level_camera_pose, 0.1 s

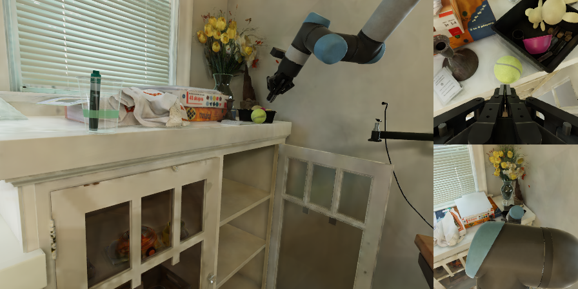R 208 -28 945, -32 83 45, 86 6 51, 1. Camera 466, 1 17 98, 100 -6 0
R552493486468583545586506551001

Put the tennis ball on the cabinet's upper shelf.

R550498490468581549588507547041
